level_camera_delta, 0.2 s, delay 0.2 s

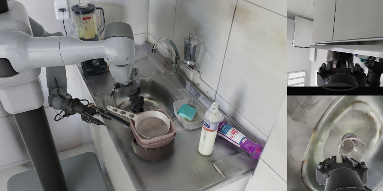R -11 870 999, 24 96 14, 44 -23 87, 20. L -172 792 874, 87 10 -49, 48 9 87, 47. Camera 838, 0 59 80, 100 0 0

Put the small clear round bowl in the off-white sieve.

R502503509500500498501 L500500500500500500501
